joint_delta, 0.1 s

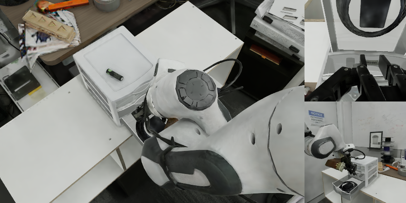R joints -6 12 -2 -142 -2 181 -6, 584 -73 102, 44 -5 -90, 2 100 -5, 28. Camera 315 141 786, 35 -30 -89, -65 -76 0

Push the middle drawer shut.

R500487499486500501497500
